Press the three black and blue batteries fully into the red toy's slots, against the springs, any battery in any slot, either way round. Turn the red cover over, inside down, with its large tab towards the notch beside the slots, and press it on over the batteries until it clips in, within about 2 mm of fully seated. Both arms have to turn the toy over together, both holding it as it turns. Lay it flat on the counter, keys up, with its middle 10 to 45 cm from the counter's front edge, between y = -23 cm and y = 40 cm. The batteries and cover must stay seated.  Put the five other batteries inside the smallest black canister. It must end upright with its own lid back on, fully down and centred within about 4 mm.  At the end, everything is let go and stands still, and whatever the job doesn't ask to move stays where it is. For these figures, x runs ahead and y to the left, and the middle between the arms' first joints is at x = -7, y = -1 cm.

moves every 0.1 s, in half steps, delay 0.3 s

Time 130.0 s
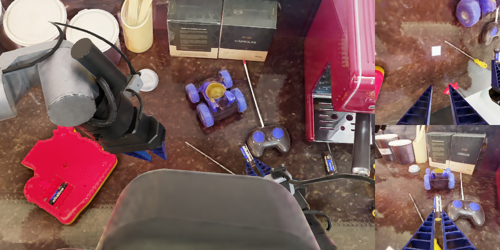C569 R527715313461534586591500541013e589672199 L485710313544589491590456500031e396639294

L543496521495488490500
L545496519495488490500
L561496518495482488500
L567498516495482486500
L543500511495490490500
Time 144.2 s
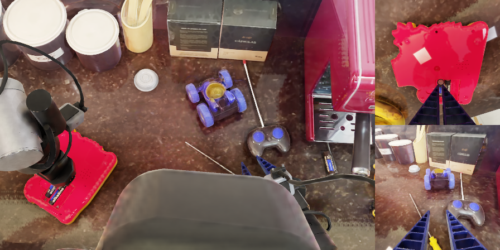C569 R527714313461534586591500541031e589672199 L432720305500600501585500447007e379632276

L491508483
L491510483
L493510486
L495508490
L498508492
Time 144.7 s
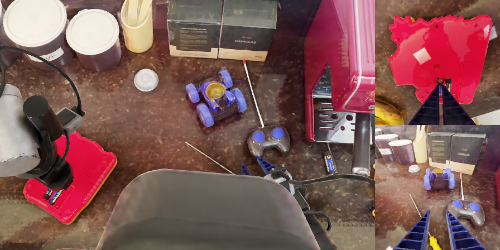C569 R527714313461534586591500541031e589672199 L430722302500600500585500448007e378631275

L500508496
L500506496
L500506496
L500508498
L500508498
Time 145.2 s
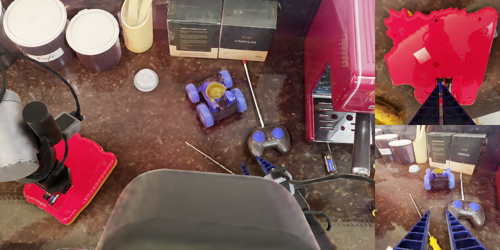C569 R527714313461534586591500541031e589672199 L430724302500600501585500447007e377632274

L500500500
hold
L500498500
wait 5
L493460490500500500525
L487420481500500500525
L491442490502502500514
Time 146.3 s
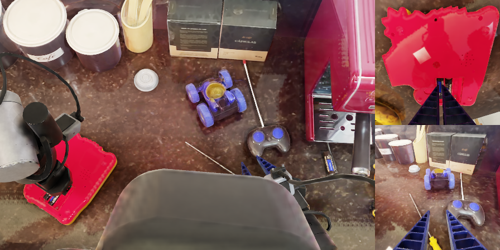C569 R527714313461534586591500541031e589672199 L430724301500600500585500448007e377630273

L500482500
hold
hold
hold
R518504503500504500500e498498492
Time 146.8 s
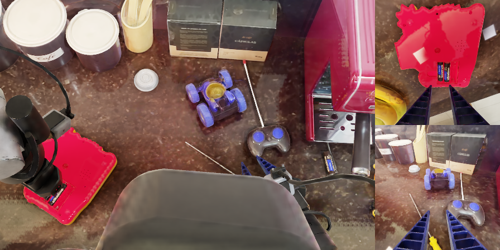C569 R527714313461534586591500541031e589672198 L428714299500600500585500448032e376624270

R565516508502514498500e488490475
R622530505504524494500e475480453
R670540492503532488500e468472440
R689540473501534484500e464466438
R668530458499528484500e469466448
R612518463499518490500e480476465
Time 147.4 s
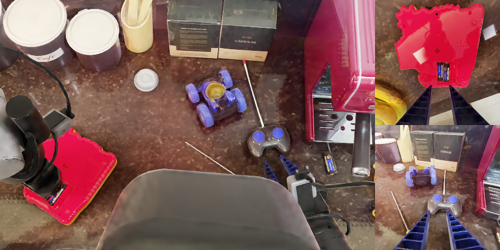C569 R549719314476533591596495527031e585669192 L428714299500600500585500448032e376624270

R547508481500508496500e491490487
R510502495
hold
hold
hold
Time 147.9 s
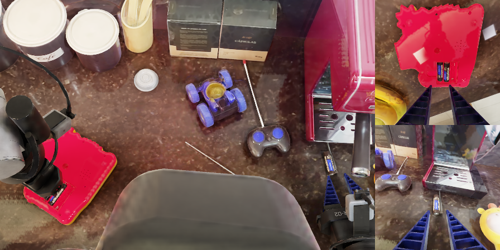C569 R572723308491534594598488514031e580664183 L428714299500600500585500448032e376624270

R498500504
R496504506
R494506506
R496506504
R496504504
R496506506500502500500
R496508506
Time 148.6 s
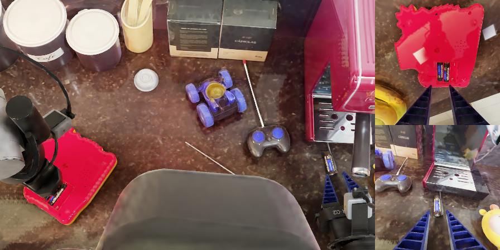C569 R572724309491534594598488514031e580665184 L428714299500600500585500448032e376624270

R496506504
R498506504
R496506506500502500500
R494506506
R496504504
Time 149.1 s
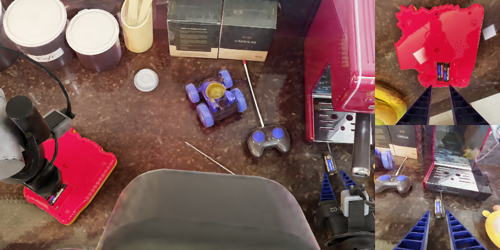C569 R571725310492534594598488513031e579667185 L428714299500600500585500448032e376624270

R498506504
R496506506
R494506506498502498500
R496504504
R496504502
